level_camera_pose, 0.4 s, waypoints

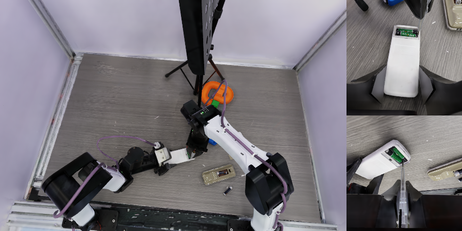R 83 823 193, -4 100 -8, 94 1 -34, 10. L 0 873 187, 89 32 32, 34 -1 -94, 56. Camera 892, 1 92 40, 100 -1 0
R521706298496600492594501466010 L500718297589532532534499406056

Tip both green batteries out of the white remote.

R521706298498600493594499466000 L499719297589532532534501406016
